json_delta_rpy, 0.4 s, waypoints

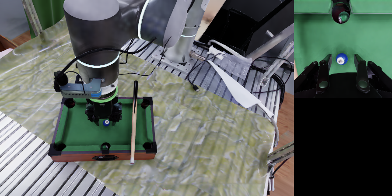R 592 -37 70, 0 0 -100, 56 -83 0, 46. Camera 851 205 692, -57 -22 -79, -50 86 11

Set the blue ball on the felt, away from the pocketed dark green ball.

{"arm": {"position": {"x": -2.5, "y": 1.0, "z": -1.9}, "rotation": {"roll": -0.2, "pitch": 0.3, "yaw": -0.1}, "grip": 0.00}}
